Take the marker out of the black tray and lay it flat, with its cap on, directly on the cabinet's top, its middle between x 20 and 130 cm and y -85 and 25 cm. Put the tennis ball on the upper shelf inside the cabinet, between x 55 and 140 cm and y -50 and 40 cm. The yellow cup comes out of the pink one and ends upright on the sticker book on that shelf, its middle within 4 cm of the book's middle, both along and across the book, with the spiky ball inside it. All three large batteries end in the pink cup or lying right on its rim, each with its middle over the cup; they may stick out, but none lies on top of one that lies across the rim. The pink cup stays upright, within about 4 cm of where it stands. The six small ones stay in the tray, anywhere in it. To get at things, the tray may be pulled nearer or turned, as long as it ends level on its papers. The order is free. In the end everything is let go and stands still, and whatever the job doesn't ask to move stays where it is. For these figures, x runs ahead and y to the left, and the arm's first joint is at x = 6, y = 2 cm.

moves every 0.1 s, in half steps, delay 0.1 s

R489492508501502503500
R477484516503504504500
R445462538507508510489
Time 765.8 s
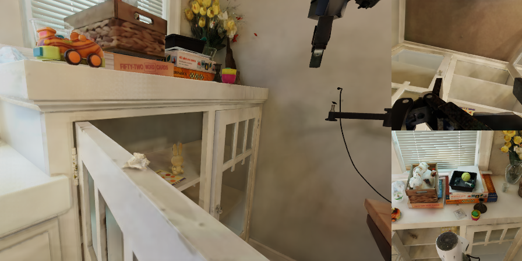C511 R571486383499599513455511411088e666407302

R414440561510512516489
R384422583513516519482
R365412591514518522491
R353410597514520522484
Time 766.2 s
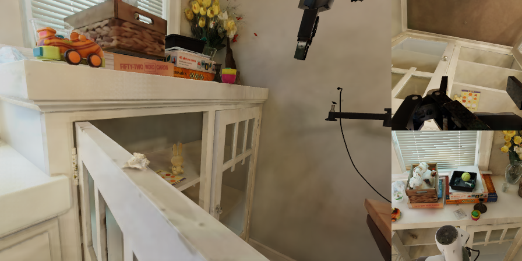C511 R560477392491598520449512415067e661405306

R350410600513520524491
R348410603513522524484
R350408604513522524491
R349410606513522524485
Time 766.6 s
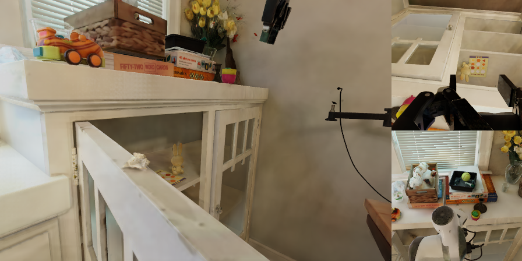C511 R541464405481594529440512421049e649401313

R350412609516520523492
R347420614517520521488
R347428620518520519494
R344438626518520517492
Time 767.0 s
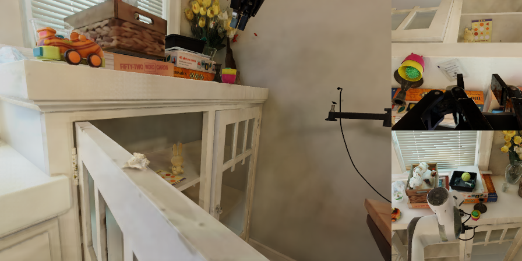C511 R521452417473589537432510427036e635400322

R341446629519518516500
R337458631518516513500
R335466635519516511500
R335474635520516509500
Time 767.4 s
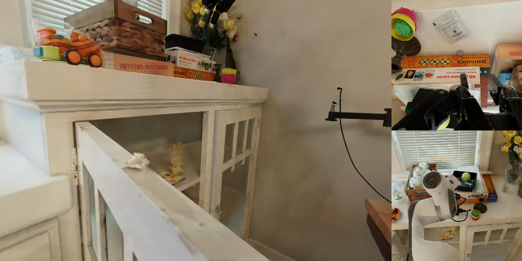C511 R500446432470584546426511433032e617404333

R333478634520516509500
R348480621518514508500
R364482606516512508500
R397482582514510504500
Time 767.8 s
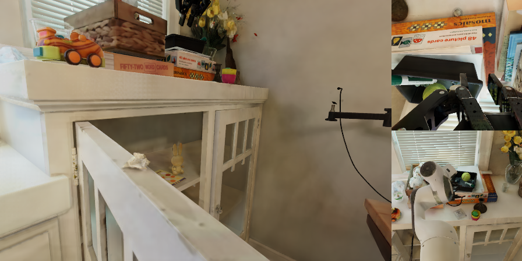C511 R480446448469579554422512438032e599414345

R426480563512508503500
R454478542508506502500
R477478527506506501500
R488478516504506500500
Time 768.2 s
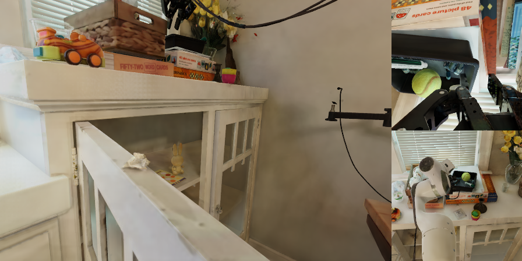C511 R471445455469576557421513440032e589424352

R495480511504504500500
R498484508
R498488508
R499492506
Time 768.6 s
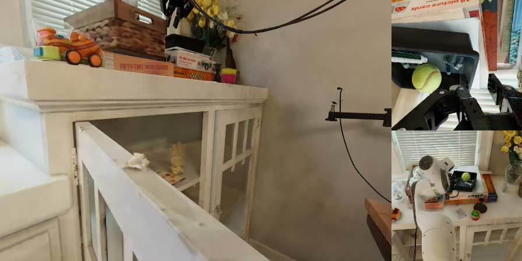C511 R471443455469576558421513441032e587426353

R500496504
R498500504
hold
hold
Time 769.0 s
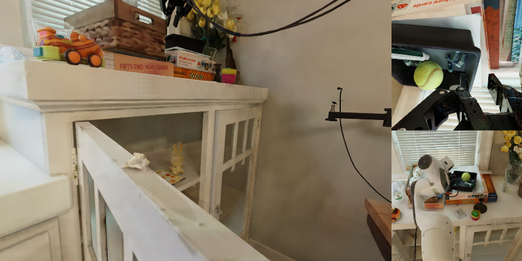C511 R470443456470575559420514442032e586427353

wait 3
R497520507
R490538517500496500500
R486554525
R482560529
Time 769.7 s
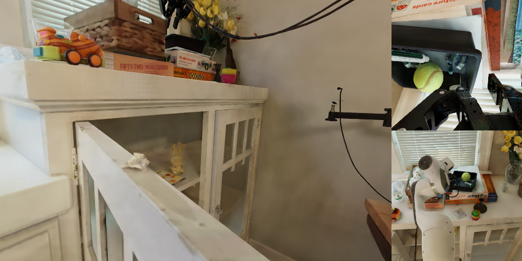C511 R470446457471576558420515442032e586428354

R483548527
R485534522
R489516515
R491502509
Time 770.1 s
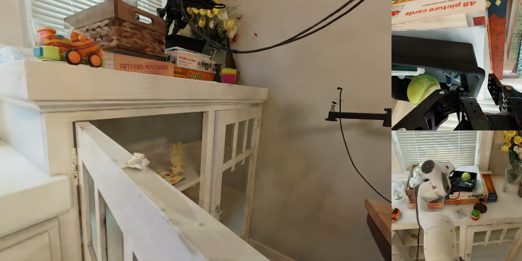C511 R469454460472576558420515441032e584430355

R494496508
R495494506
R495496506
R495496506
R496498505
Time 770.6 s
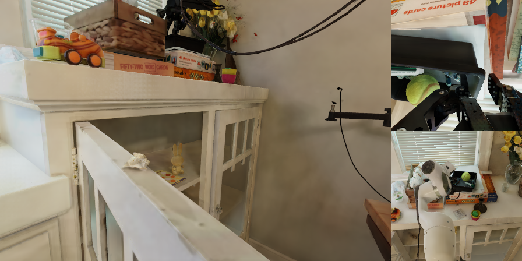C511 R468453461471575559420515441032e584431356

R496502503
R498504499
R497506496
R498504495
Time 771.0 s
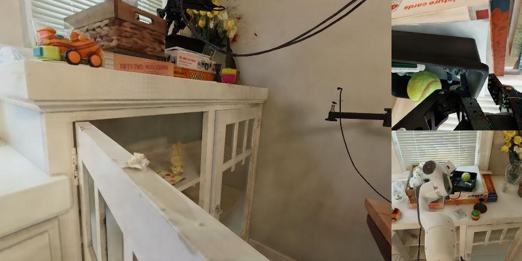C511 R468453462470575559420514441032e584431356

R498504495
R500502496
hold
hold
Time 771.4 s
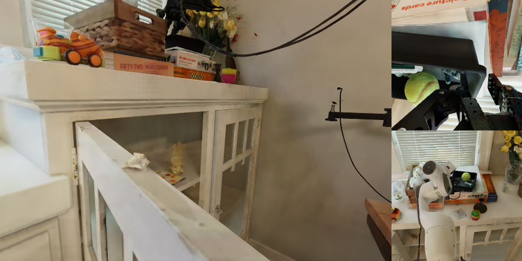C511 R468453461469575559421514440032e584431356

R503500499498500499468
R501498498498500499468
R501498498498500499470
R503498499500500500481
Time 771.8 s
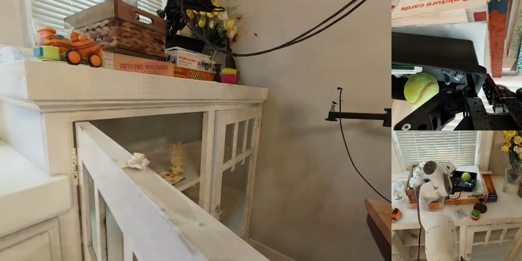C511 R468453461469575558421514440009e584431356

R503498499500500500491
R503498499500500500491
R503498499500500500491
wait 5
R506498496
R512500493
R519500487
R528500482
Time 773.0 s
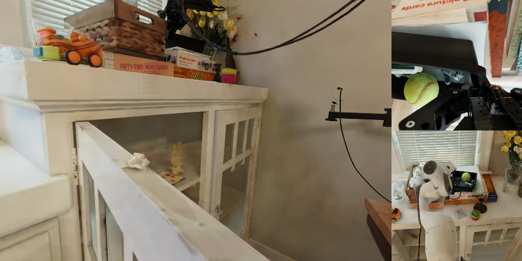C511 R468453461468575558421513440008e585429356

R528502482
R527504484
R521506488
R517508492
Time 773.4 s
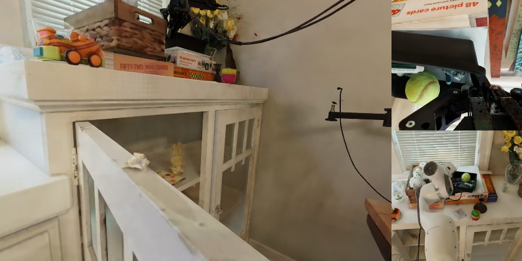C511 R471452459468575557422513439008e588426354

R511510496
R509510500
R506510501
R506512501
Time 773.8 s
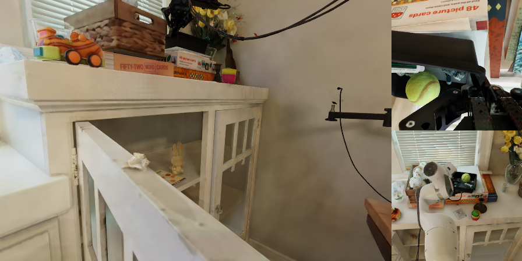C511 R471452458467575557422513438008e589424353

R506510501
R505510503
R505508503
R504506502
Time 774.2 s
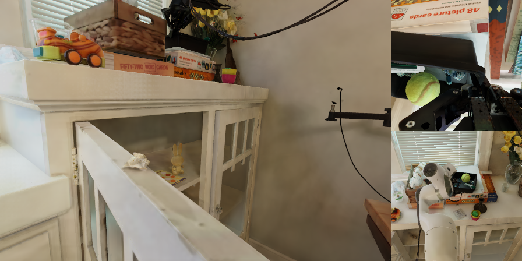C511 R472453458468575558422514439008e590424353

R504504502
R502504501
R502504501
R502504501
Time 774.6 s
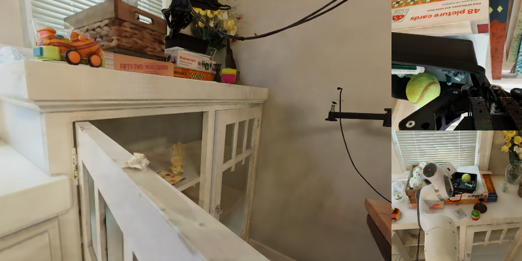C511 R472453458469575558421514440008e590424353

hold
hold
R500502500498498499524
R500502500498498499524
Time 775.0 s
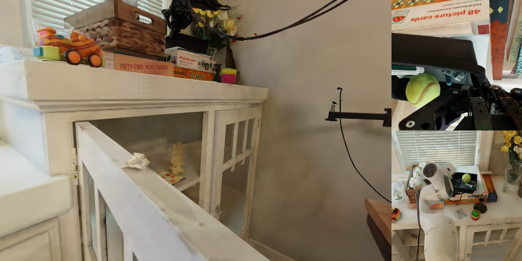C511 R472453458469575558421514440008e590424353

R500500500498498499523
R496490500500496500513
R492482498
R492482498
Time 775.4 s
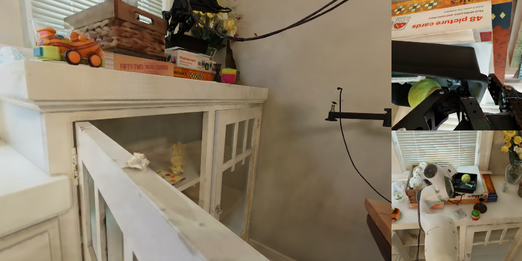C511 R473455459470576558421513441031e590424353

R492484498
R492488498
R494494499
R496500500
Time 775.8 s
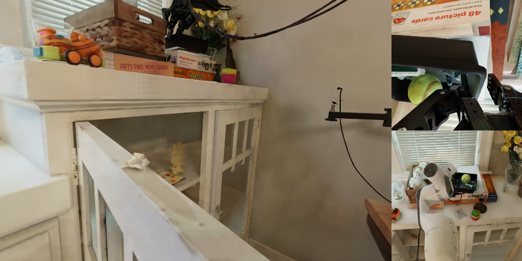C511 R472453458469576558421513440031e590424353

hold
R498504504
R500490500
R503476495
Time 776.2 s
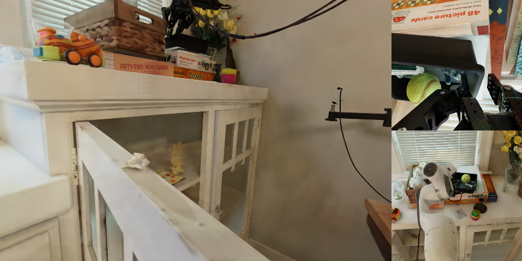C511 R472453458469576557422514439031e590423353

R507446486
R512420479
R529420489500488500500
R544428501499478497500
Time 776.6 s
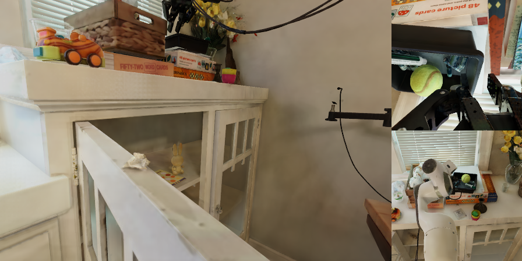C511 R473444456468576557423514438031e591423353

R570458530498460495500
R589484555494446493500
R603504572494436493500
R608512577494430493500
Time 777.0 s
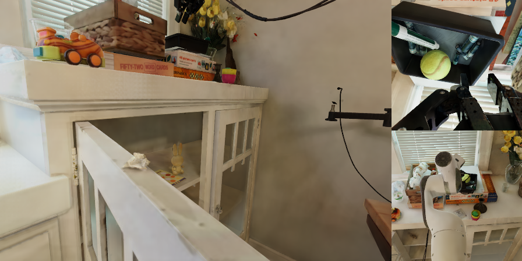C511 R483438463457578545441513421031e597421356

R598514568497432492500
R586510556497436492500
R554504541500450496500
R527502532500464500500
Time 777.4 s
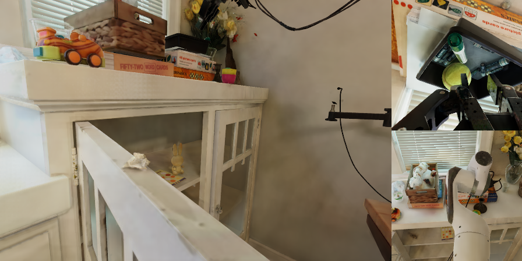C511 R500439473448581527470512405031e604422364

R501506522500480500500
R489506515500490500500
R485506508
R486504507
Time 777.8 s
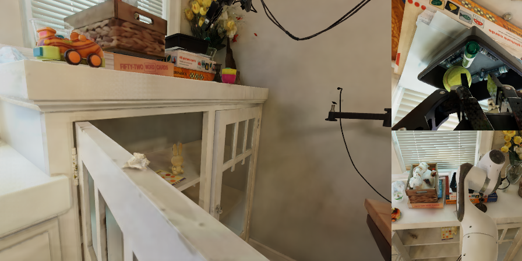C511 R502440475446581522479512403031e605425368

R492504507
R495504506
R495504506
R496504505
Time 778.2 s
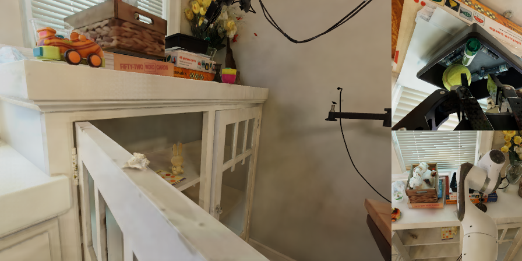C511 R501440475445581521480512403031e604426369

R498504504
hold
R504500502
R505500503
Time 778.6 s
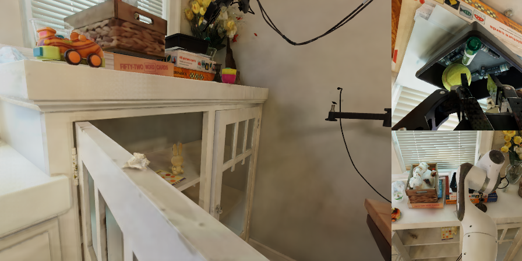C511 R500440475445581521480512403031e603427370

R504500502
hold
hold
hold
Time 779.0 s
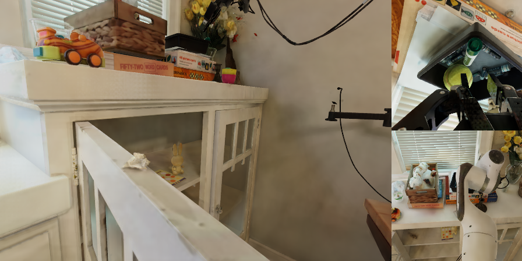C511 R500440476446581522479512403031e603427370

hold
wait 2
R492522507497500505500
R482544516495498511500
R471566520495498511500
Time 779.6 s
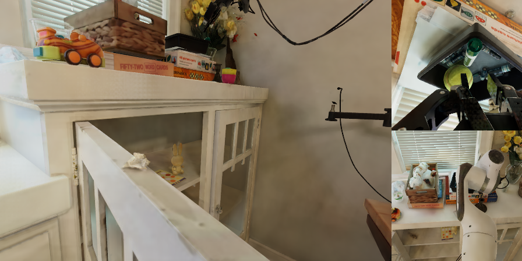C511 R500441476446581522479512403031e603428370

R463578522496498509500
R462572520498496508500
R465556514500496509500
R470534508500496509500
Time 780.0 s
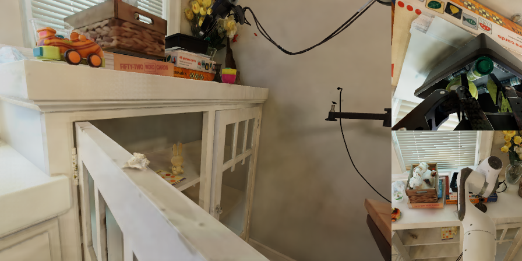C511 R496453479445581521477509403031e602430372

R477520502501494507500
R485508500501494507500
R487500500503494508500
R488498501503496508500
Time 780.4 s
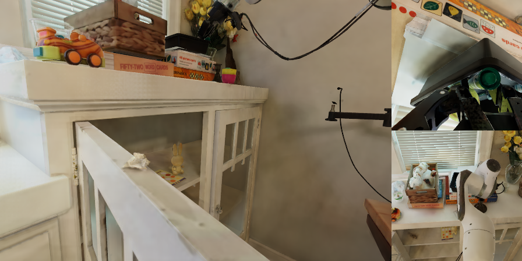C511 R495455480445581520477509403031e601432373

R489498499503496508500
R489500499501494507500
R490502498501494507500
R493502497500496504500
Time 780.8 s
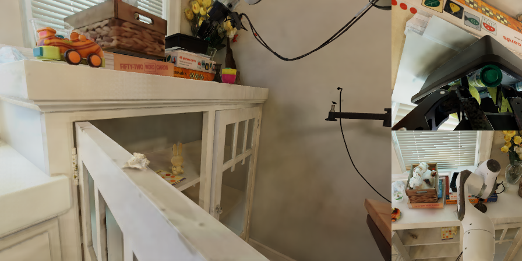C511 R494455480444580520478509403031e601432373

hold
hold
hold
R503498499
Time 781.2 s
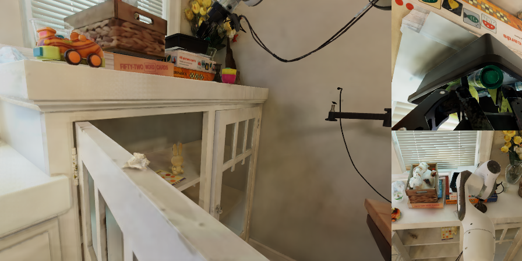C511 R493455480442579520479509403031e601432373

hold
hold
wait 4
R503500499500500500468
R503500499500500500468
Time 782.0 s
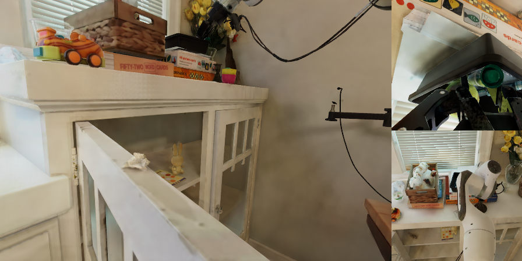C511 R493455480442579520479509403028e601432373

R503500499500500500472
R503500499500500500482
R502500501500500500483
R500500500500500500483
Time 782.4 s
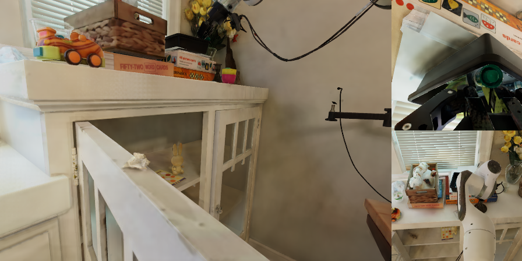C511 R494455479442579520479509403017e601431372

hold
R503486499502500505490
R507470499503500508490
R520434494505500518490
R533402487508500526490
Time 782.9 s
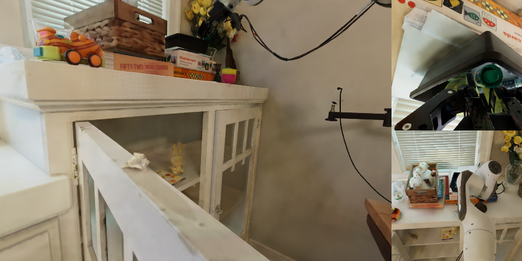C511 R494452480439577521478509403017e604428371

R540400461505496527490
R547412438504492524490
R544450392497486516490
R540482358493480510490
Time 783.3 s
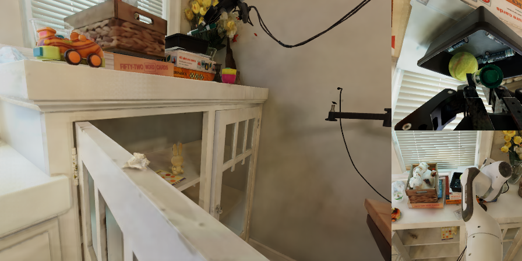C511 R499437475427566519481508402017e611419364

R534516333491476505490
R533538321489474504490
R523574334491474505490
R512602351493474506490
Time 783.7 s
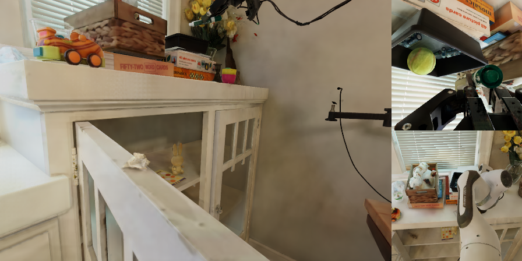C511 R501439451422563506493501400017e618409350

R494634385497478507490
R476650414499482511490
R463658438501484512490
R453656449502484514490
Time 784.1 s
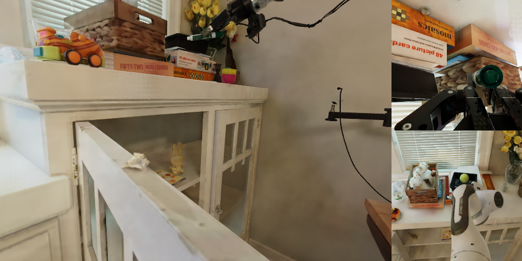C511 R500462435420559495504498400017e620405343

R448634460502486514490
R446616470502488514490
R450582485504490511490
R454556499503494508490
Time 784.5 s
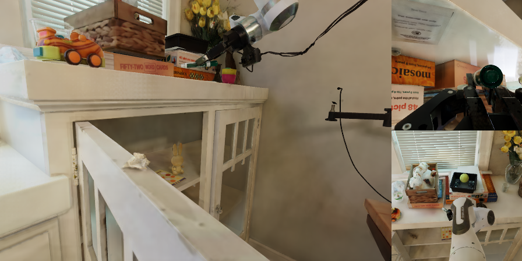C511 R496484428418556490510498401017e618407346

R460528510503496508490
R463514513503498508490
R465500514504498506490
R467494513502498505490
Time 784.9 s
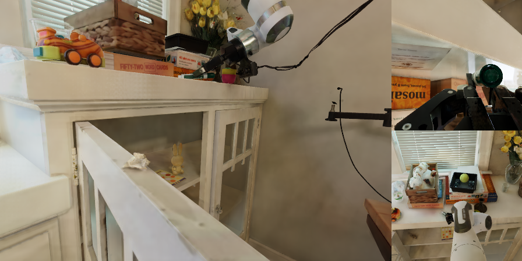C511 R495489427417555490511499401017e617408349

R468492512
R468492512
R468492512
R468492512
R470492512
R476492513
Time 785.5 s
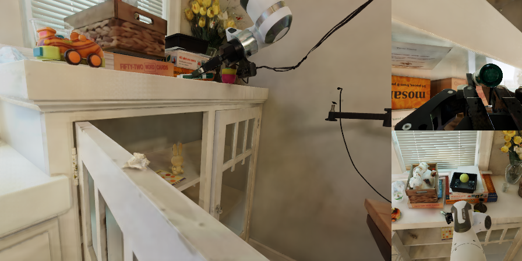C511 R493489427417554490511499401017e616409350

R483492512
R493492510
R500494504
R503496499
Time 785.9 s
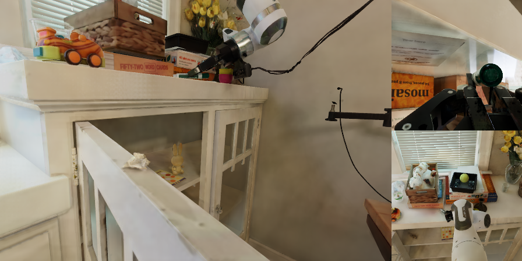C511 R490489430416553490512499401017e615410352

R504498495
R505498494
R505500494
R505500494
R507500494
R507500494
R507500494
R507498494
R506498496501500498520
R506500496501500498520
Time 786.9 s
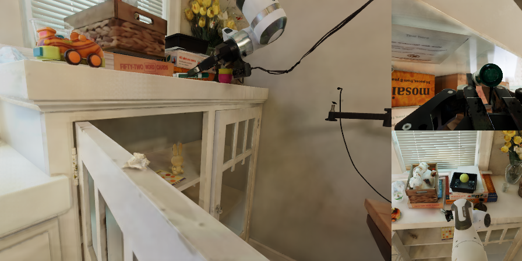C511 R490488430416553490512500401017e615410352

R504500495500500500520
R504502495498500499511
R504502497
hold
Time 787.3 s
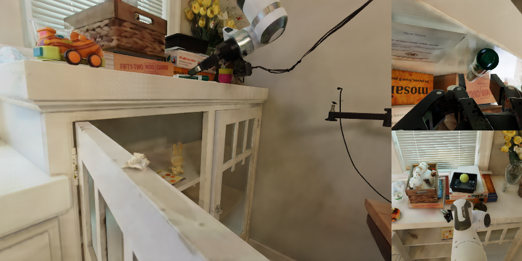C511 R491488429416553490512500401037e615410352

hold
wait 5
R502486501500500491500
R506474501501500483500
R515450505502508472500
